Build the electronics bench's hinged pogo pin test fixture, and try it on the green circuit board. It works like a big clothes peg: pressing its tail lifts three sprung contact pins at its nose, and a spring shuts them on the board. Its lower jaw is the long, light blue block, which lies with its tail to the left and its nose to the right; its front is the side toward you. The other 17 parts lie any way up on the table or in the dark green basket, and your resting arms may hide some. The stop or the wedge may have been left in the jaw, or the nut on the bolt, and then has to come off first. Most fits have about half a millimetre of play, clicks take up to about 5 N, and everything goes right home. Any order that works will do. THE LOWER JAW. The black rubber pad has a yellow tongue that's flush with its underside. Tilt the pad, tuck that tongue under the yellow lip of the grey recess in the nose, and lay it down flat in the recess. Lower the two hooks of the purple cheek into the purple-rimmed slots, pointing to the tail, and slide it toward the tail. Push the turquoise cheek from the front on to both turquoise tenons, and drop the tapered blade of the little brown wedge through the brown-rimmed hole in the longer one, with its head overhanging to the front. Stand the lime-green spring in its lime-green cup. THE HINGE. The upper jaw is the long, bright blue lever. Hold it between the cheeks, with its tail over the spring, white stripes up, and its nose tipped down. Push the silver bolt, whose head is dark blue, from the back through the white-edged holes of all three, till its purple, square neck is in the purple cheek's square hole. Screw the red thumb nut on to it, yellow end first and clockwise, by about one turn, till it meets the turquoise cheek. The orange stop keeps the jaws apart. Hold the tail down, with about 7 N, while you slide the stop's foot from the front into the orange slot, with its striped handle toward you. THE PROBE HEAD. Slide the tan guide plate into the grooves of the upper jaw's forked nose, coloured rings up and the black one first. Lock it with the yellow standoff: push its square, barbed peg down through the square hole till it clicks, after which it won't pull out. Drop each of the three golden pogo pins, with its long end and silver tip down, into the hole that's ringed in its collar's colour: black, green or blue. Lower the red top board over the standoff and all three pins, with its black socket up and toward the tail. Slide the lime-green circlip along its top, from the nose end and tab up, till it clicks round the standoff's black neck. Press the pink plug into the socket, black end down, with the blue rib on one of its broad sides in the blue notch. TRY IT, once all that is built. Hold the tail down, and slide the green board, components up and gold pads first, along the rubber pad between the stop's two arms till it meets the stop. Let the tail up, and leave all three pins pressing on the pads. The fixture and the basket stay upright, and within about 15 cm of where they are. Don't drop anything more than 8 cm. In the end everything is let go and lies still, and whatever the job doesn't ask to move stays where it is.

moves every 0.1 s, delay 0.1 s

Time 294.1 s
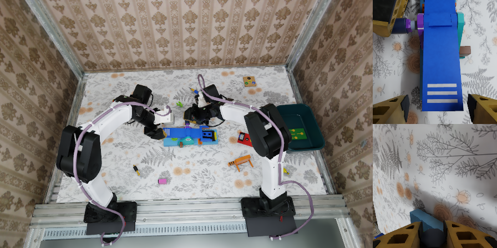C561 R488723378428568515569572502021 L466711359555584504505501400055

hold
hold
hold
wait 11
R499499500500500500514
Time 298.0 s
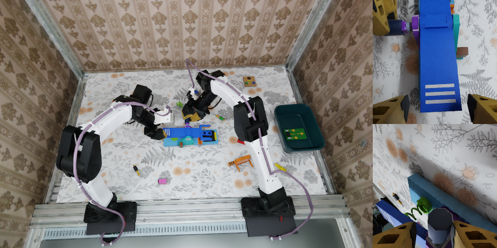C561 R489720376437571467573568509033 L467711359555583503505501400055

R499509495492501503500
R500508496492501503500
R501506496494501501500
R501502498497501500500
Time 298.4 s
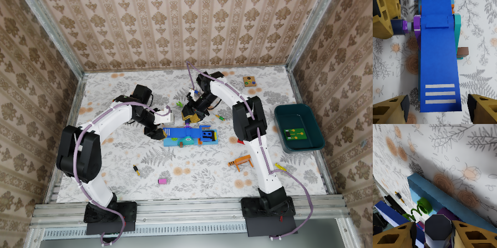C561 R488722375435567464571571504033 L467711359555583503505501400055

hold
hold
hold
R501500499500500499484
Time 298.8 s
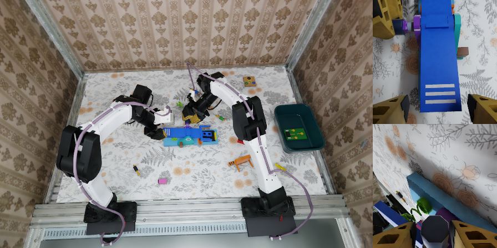C561 R488722375435566463570571503033 L467711359555583503505501400055

R501500499500500499484
R501500499500500499492
hold
hold
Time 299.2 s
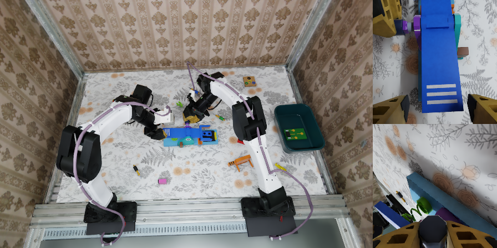C561 R488722375435566463571571503021 L467711359555584503505501400055

hold
R501500499500500499506
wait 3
R502500498500500500508
R502501497
R502500498
R501499499
R500499498
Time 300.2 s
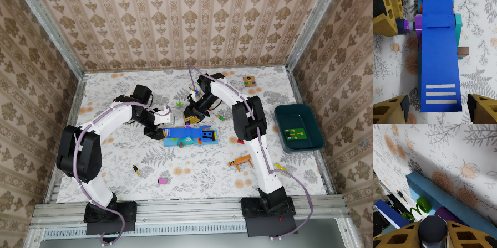C561 R488723374434565463570571502021 L467711359555584503505501400055

R500499498
R499499498
R499500497
R499500497
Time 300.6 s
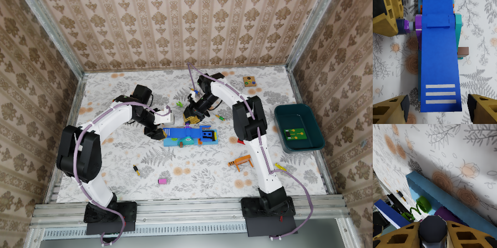C561 R488723374434565463570571502021 L467711359555584503505501400055

R499501497
R500501497
R501501497
R502500498
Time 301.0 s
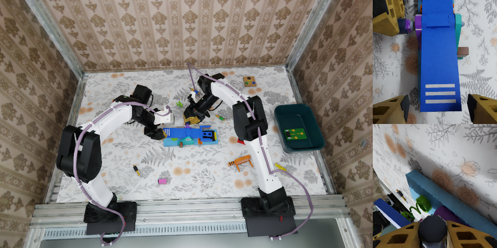C561 R489723373434565463569572502021 L467711359555584503505501400055

R501500499
R500500498
R499500496
R499500495
R499500494
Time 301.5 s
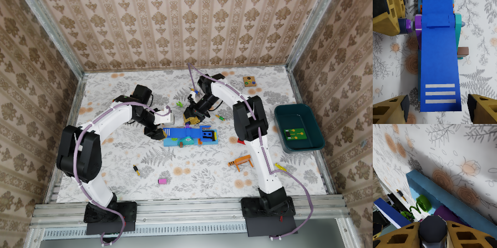C561 R489723373434565463569572502021 L467711359555584503505501400055

R500500495
R500500494
R500500494
R500500493
